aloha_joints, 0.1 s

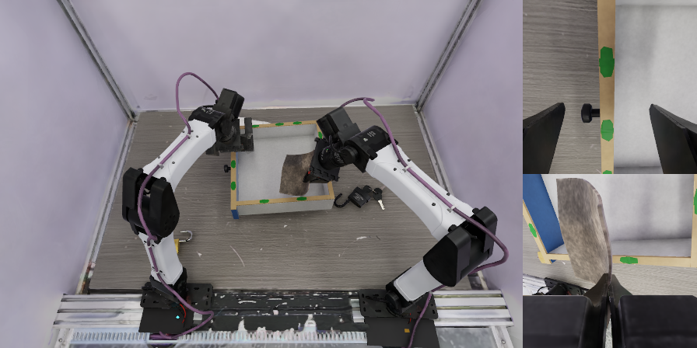R joints 34 90 88 -57 -6 48, 278 -60 215, 35 38 -85, -12 -89 -45, 3. L joints -22 107 96 -52 -13 -24, 410 167 156, 50 3 -87, 9 -100 2, 90. Camera -167 8 939, 53 7 -85, 4 -100 -5
[-0.384, 1.859, 1.682, -0.910, -0.219, -0.424, 1.00, 0.599, 1.563, 1.528, -1.001, -0.108, 0.846, 0.03]

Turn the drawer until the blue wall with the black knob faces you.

[-0.380, 1.871, 1.629, -0.853, -0.252, -0.431, 1.00, 0.585, 1.498, 1.488, -1.011, -0.177, 0.759, 0.00]
